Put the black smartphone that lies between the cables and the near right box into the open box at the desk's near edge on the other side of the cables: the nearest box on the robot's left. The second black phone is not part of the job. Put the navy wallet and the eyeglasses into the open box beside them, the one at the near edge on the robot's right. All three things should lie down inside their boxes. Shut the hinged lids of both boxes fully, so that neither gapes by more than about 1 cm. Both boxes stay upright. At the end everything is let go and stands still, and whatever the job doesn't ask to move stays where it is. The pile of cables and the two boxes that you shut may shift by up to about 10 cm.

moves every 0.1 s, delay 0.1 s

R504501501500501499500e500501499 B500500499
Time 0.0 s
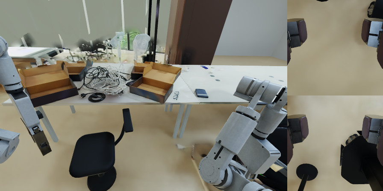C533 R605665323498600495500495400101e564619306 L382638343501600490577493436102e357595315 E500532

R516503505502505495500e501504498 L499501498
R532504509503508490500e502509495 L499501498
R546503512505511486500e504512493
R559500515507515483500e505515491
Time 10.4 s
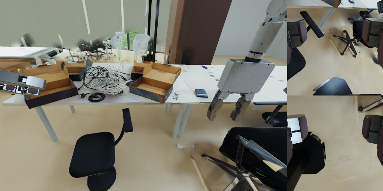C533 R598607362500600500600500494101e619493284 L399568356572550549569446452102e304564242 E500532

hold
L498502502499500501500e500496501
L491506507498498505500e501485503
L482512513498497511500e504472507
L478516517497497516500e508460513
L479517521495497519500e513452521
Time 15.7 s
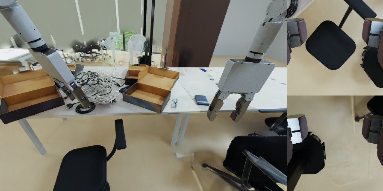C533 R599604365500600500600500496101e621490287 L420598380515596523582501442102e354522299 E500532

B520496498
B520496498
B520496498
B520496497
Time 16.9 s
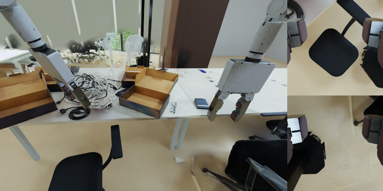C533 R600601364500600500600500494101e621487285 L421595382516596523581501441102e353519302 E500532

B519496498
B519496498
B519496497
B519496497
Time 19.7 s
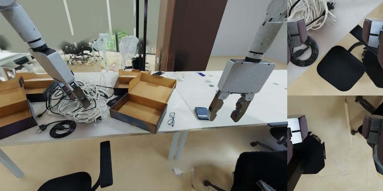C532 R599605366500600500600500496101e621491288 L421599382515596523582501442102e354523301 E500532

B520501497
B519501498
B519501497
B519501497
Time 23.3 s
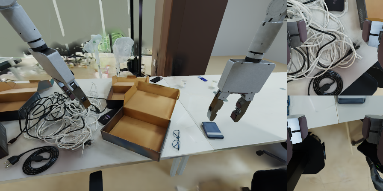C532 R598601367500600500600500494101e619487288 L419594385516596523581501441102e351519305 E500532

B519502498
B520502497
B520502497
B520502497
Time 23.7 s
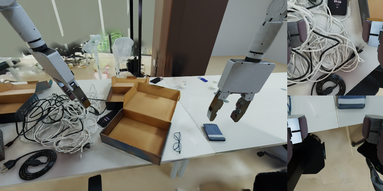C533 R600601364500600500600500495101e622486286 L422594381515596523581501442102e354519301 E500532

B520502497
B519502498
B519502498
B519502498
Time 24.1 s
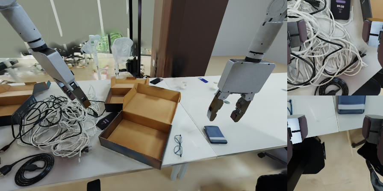C532 R601605367500600500600500495101e622491288 L422599385515596523581501441102e355523304 E500532

B519502497
B520501497
B520501497
B520501497
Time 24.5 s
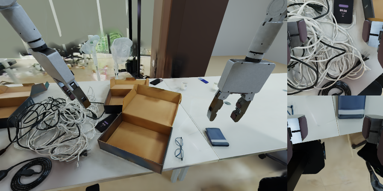C533 R599602367500600500600500495101e621488288 L421595384515596523581501442102e353520303 E500532

B520501497
B520501497
B519501498
B519501498
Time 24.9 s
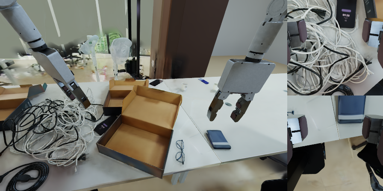C532 R600601359500600500600500494101e622487281 L422594377516596523581501441102e354519297 E500532

B519501498
B520501497
B520501497
B520501497
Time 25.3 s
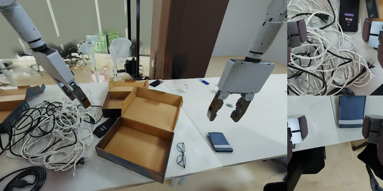C532 R600599364500600500600500495101e622485286 L422593381515596523581501442102e355517300 E500532

B520501497
B520501497
B520501497
B519501497
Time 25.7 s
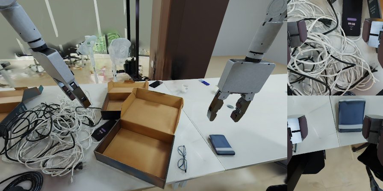C532 R600602369500600500600500495101e622487290 L422595387515596523581501441102e354520306 E500532

B514500498
B509500499
B505499500
hold
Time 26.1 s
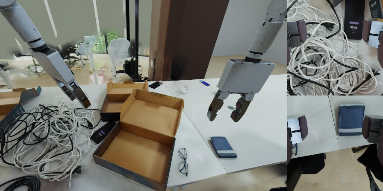C533 R596608361500600500600500495101e618493283 L417601378515596523581501442102e350526297 E500532

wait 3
B503495499
B505491499
B506487500
B507484500
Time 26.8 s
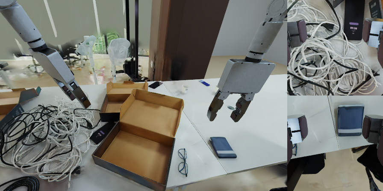C532 R599602365500600500600500495101e620488287 L420596383515596523581501441102e353520302 E500532

B507483500
B507483500
B507483500
B507483500
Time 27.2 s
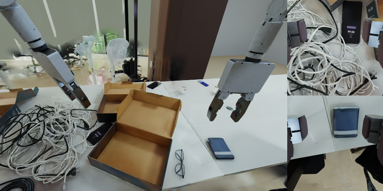C533 R595601362500600500600500495101e617487284 L416595379515596523581501442102e349519298 E500532

B507483499
B507483500
B507483500
B507483500
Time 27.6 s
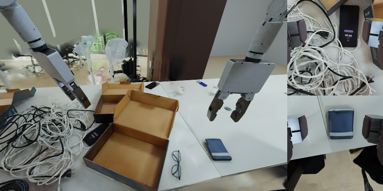C533 R599602363500600500600500494101e620488284 L421596382516596523580501441102e353520302 E500532

B506488500
B504492500
hold
hold
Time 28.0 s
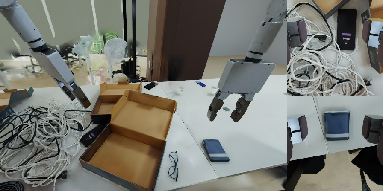C533 R601601364500600500600500496101e623487286 L422594380515596523582501442102e355519299 E500532

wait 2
R500508497
R500516495
R501528491500499500500
R501537488500498500500e525509501
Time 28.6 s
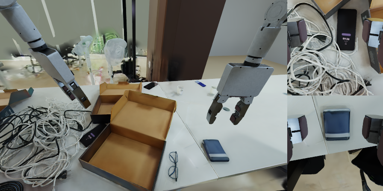C533 R601606362500600500600500496101e624487285 L422594380515596523582501442102e355519299 E500532

R501544484e530514503
R500550484499498500500
R500545484
R501539486e520514506
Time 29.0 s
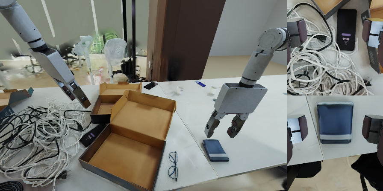C533 R601625357501600500600499499101e633490286 L422594380515596523582501442102e355519299 E500532

R501528489e522514505
R499518492500499501500
R499508497
R500502500
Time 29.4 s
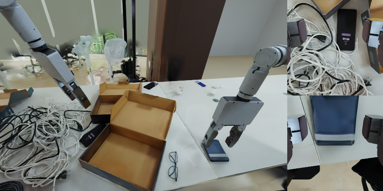C533 R602636353500600500600500499101e639494288 L422594380515596523582501442102e355519299 E500532

hold
hold
R500508500
R500517500
R500520500
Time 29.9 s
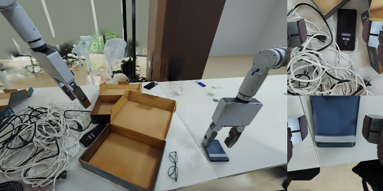C533 R602638353500600501600500499101e639495289 L422594380515596523582501442102e355519299 E500532

R500519500
R500517499e506510509
R500516499e506510508
R498510499499499501477
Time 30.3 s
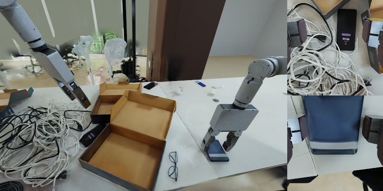C533 R602646353501600500600499499101e640498292 L422594380515596523582501442102e355519299 E500532

R500503499499499500477
R500501501500500500478
R500501500500500500487
R500501500500500500478
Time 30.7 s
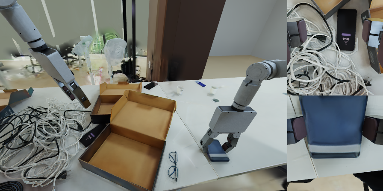C533 R602648353500600500600500500085e641500293 L422594380515596523582501442102e355519299 E500532

R500501500500500500478
R500501500500500500478
hold
R501493500
R500485500
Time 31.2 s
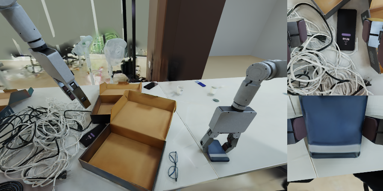C533 R602648353500600499600500500085e641499293 L422594380515596523582501442102e355519299 E500532

R500472501
R500462501
R499459502
R499459502
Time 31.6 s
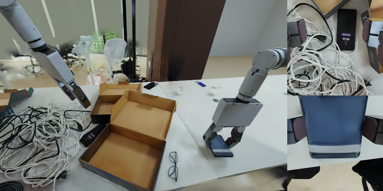C533 R602636353500600499600500499085e641496289 L422594380515596523582501442102e355519299 E500532

R500470502
R500480502e505500495
R500490501e505502498
R498498501
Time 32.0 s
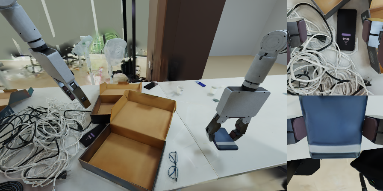C533 R602624353500600499600500500085e641494285 L422594380515596523582501442102e355519299 E500532

hold
hold
R491499494500501500490
R483498489
R470496482500502500490
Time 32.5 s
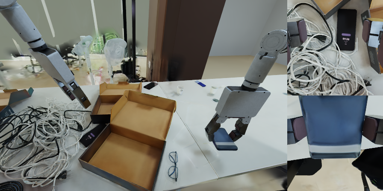C533 R600623351500600499600500499085e640493284 L422594380515596523582501442102e355519299 E500532

R459495476500504500490
R453495471500504499490
R450494470501504499490e482490496
R448494469501504500490e483493498
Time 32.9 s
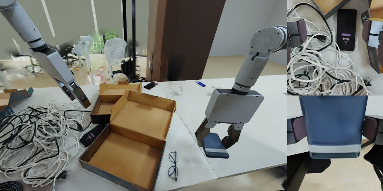C533 R582621340500600499600500492085e632488282 L422594380515596523582501442102e355519299 E500532

R447494469500503500490
R447495472500503500490
R445495477500504500490
R443496489500505499490e464503518
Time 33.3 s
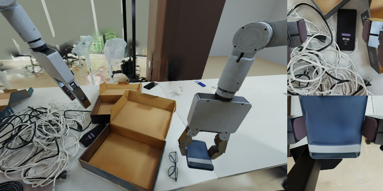C533 R559619326500600499599500485085e621485281 L422594380515596523582501442102e355519299 E500532

R441498500500505499490e462510527
R440500508500504500490
R441500515500505500490
R442500518500505500490e453522528
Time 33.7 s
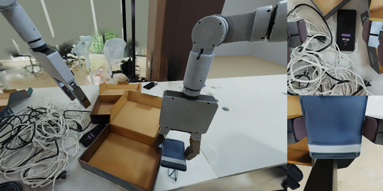C533 R533617328500600500597500476085e602488289 L422594380515596523582501442102e355519299 E500532

R441501519500505500490e453528529
R447512514499505500490
R455524512500504500490
R474537506e481528522
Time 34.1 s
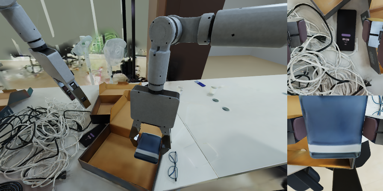C533 R509620334500600500595501468085e583498298 L422594380515596523582501442102e355519299 E500532

R491546501e497526524
R497545497
R500541498
R500529498
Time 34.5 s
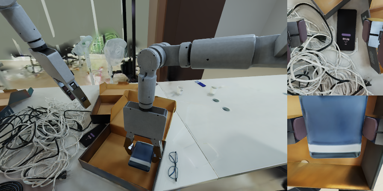C533 R505638335500600500595501467085e578507306 L422594380515596523582501442102e355519299 E500532

R501518498
R500513499e504513511
R500510500e505514512
R498506498499500501529
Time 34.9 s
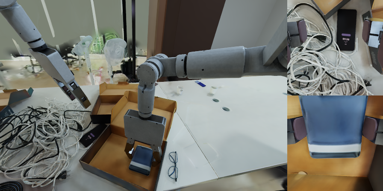C533 R505646335500600501595500468085e578511309 L422594380515596523582501442102e355519299 E500532

R499502499499500500529
R500500500500500500529
hold
hold
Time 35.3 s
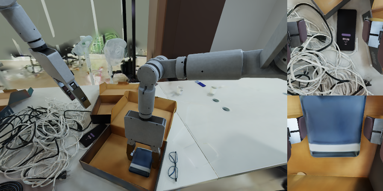C533 R505647335500600500595500467101e579513311 L422594380515596523582501442102e355519299 E500532

hold
hold
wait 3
R500489500
R500479500
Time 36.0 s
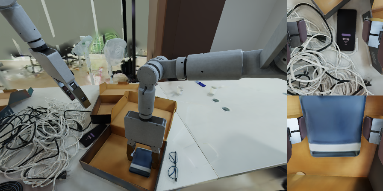C533 R505647335500600500595500467101e579513310 L422594380515596523582501442102e355519299 E500532

R500464501
R499451501
R509448498500499500496e513483490
R520449494500498500500e523481489
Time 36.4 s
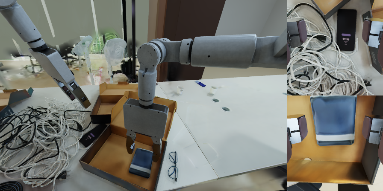C533 R506630334500600500595500468098e582507306 L422594380515596523582501442102e355519299 E500532

R537470488500496501487
R552491483501495501488
R560498480500494500488
R559498480500494500486
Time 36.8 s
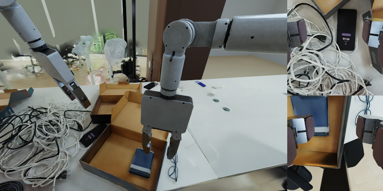C533 R524620328500600499597500474074e599499302 L422594380515596523582501442102e355519299 E500532

R548507484500496500491
R537515488500496500495
R519525494500498500506
R504534499e501505506
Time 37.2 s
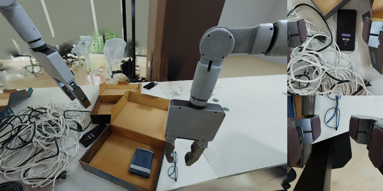C533 R543624323500600500598500481060e617497299 L422594380515596523582501442102e355519299 E500532

R499530500e495504506
R501523499
R500511499
R500502499
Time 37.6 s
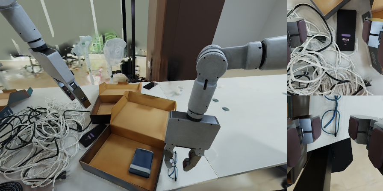C533 R543635323500600500598500481059e617499302 L422594380515596523582501442102e355519299 E500532

hold
hold
hold
hold
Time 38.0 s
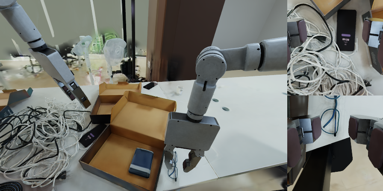C533 R543636323500600500598500481057e616499302 L422594380515596523582501442102e355519299 E500532

hold
hold
hold
hold
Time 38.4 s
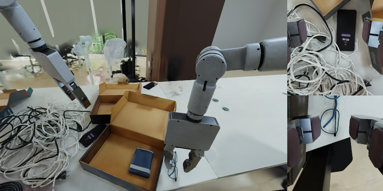C533 R543636323500600500598500481059e616499302 L422594380515596523582501442102e355519299 E500532

hold
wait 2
R501506501
R502512501500498500500
R502515500
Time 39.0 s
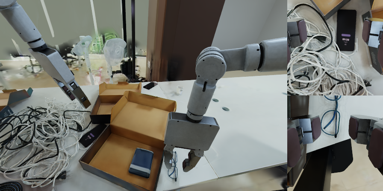C533 R543637324500600500598500481059e616499302 L422594380515596523582501442102e355519299 E500532

R501516499
R500513499
R500509500
R496505501
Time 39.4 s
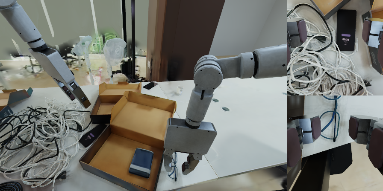C533 R543643324500600500598500483059e615501305 L422594380515596523582501442102e355519299 E500532

R493503501
R493503501500500500507
R493503501500500500507
R496505501
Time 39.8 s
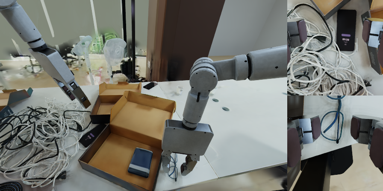C533 R541645324501600500598499483063e613502306 L422594380515596523582501442102e355519299 E500532

R499508500
R500508500500500500496
R500507500
R501506500
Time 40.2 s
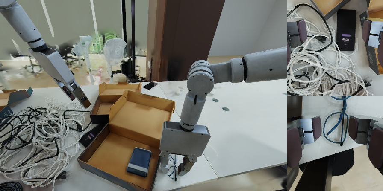C533 R540647324500600500598500483058e612503307 L422594380515596523582501442102e355519299 E500532

R501505500
R500503500500500500493
R500502500500500500493
R500501500500500500496
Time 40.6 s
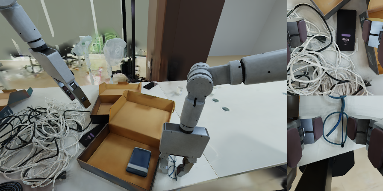C533 R540649324500600500598500483049e612504308 L422594380515596523582501442102e355519299 E500532

R500500500500500500493
R500500500500500500511
hold
hold
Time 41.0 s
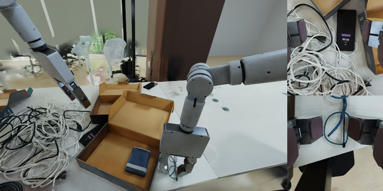C533 R540649324500600500598500483040e611504308 L422594380515596523582501442102e355519299 E500532

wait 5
R500499500
R500498500
R500493500
R500489500
R500484500
R500481500
